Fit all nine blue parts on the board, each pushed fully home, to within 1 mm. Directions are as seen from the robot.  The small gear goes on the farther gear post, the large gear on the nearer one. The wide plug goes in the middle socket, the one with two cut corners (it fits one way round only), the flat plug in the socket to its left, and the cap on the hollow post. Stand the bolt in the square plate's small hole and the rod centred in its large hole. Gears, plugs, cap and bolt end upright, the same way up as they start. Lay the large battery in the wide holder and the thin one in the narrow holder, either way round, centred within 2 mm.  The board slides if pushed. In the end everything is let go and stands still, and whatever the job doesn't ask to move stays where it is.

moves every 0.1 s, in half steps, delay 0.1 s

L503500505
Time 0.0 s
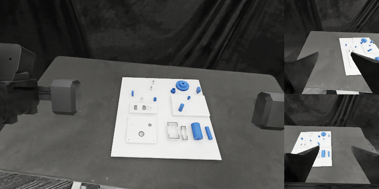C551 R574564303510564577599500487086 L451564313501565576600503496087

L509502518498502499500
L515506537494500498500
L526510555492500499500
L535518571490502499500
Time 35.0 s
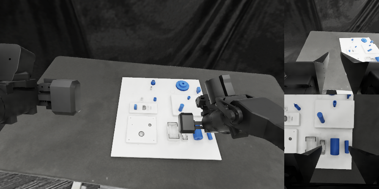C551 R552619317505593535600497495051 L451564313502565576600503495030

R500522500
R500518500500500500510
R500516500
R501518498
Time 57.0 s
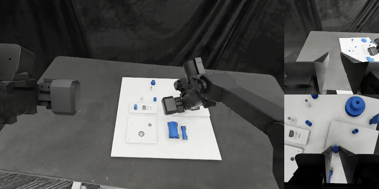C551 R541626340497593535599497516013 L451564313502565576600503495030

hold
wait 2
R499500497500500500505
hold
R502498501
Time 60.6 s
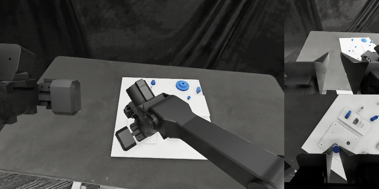C551 R500622313484593532586497551013 L451564313502565576600503495030

R500506500
R500508500
R502510501
R501510498
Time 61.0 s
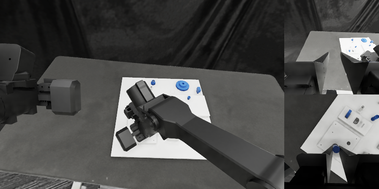C551 R500623313484593532586497551013 L451564313502565576600503495030

R500508500
R500508500
R501506498
hold
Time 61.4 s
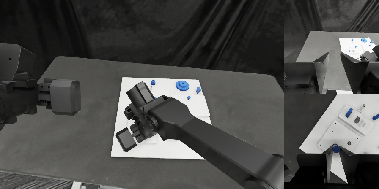C551 R500625313484593532586497551013 L451564313502565576600503495030

hold
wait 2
R500504500
R500506500
R501506503
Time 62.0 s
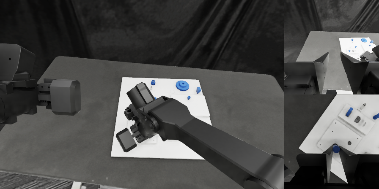C551 R500625313484593532586497551013 L451564313502565576600503495030

R501506503
hold
hold
R500500500500500500514
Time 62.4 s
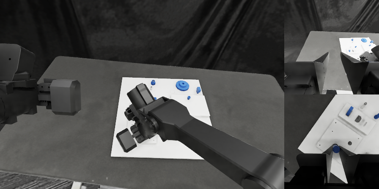C551 R500626313484593532586497551015 L451564313502565576600503495030

R500500500500500500511
R502500501500500500507
hold
R500488500
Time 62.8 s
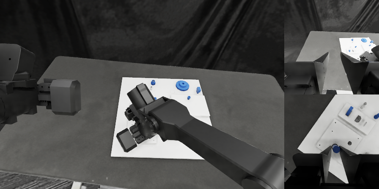C551 R500626314484593532586497551025 L451564313502565576600503495030

R500474500
R500474500
R500474500
R500472500
